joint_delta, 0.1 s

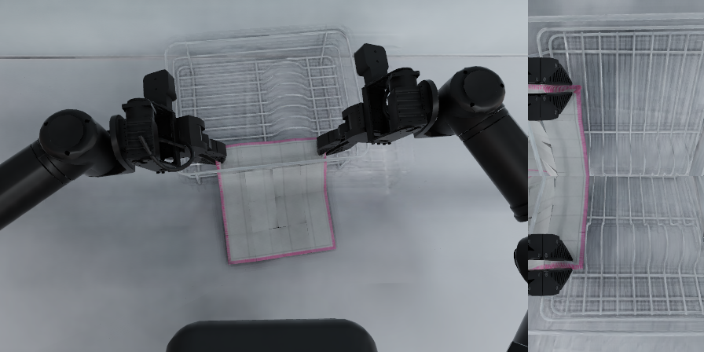R joints -52 -48 52 -87 -146 62 -62, 446 -159 68, 4 35 -93, 9 -93 -35, 10. L joints -56 50 -66 -107 150 30 68, 428 71 70, 10 -34 -94, 8 -93 35, 10. Camera 150 6 854, 29 -4 -96, -2 -100 4

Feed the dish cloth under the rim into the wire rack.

R500500500500500500499490 L500500500500500501499490
